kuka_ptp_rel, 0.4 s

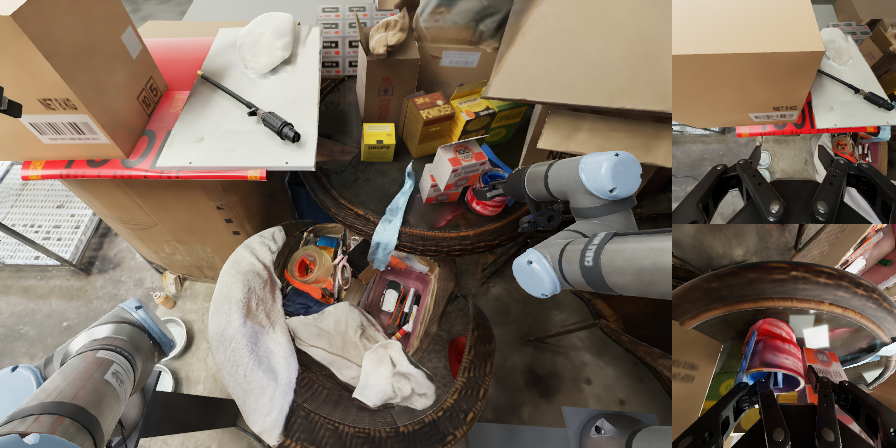R joints -57 -109 -134 8 87 185, 547 -307 85, 52 26 -82, -45 89 0, 55. L joints -44 -53 -110 -87 70 42, 369 542 441, 47 0 -88, 1 -100 0, 88. Camera 35 6 739, 51 7 -86, 8 -100 -3

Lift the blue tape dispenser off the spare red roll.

R: PTP_REL {A1 0.10, A2 0.29, A3 0.24, A4 -1.06, A5 -0.08, A6 0.23}
R: GRIP(51.9)
